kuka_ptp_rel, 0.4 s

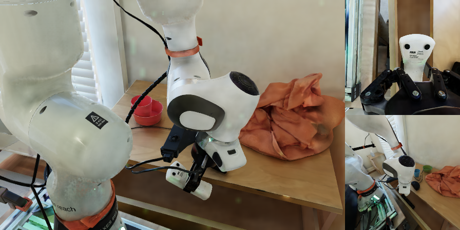R joints -13 1 -22 -167 33 154 18, 231 -145 33, -2 29 -96, 100 7 0, 48. Camera -248 -289 630, 74 31 -60, 38 -93 0

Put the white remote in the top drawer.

PTP_REL {A1 -0.71, A2 6.35, A3 3.14, A4 2.52, A5 11.06, A6 1.65, A7 -8.51}
GRIP(7.6)
